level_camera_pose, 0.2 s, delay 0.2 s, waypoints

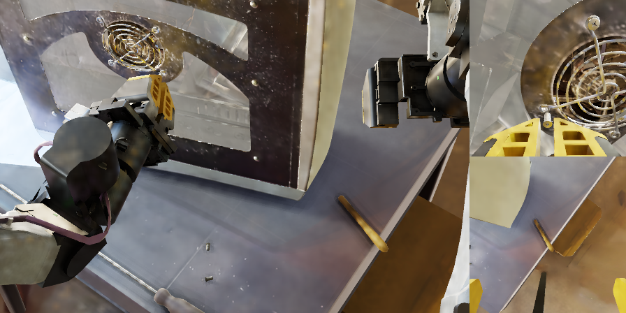R 206 522 462, -2 89 46, 100 1 2, 93. L -98 592 560, 30 -2 96, -45 -88 12, 5. Camera 833, 0 80 61, 100 0 0
R552630365498589546600501502093 L476648390530498596455412512005

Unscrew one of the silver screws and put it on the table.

L468653385536518592474408528000
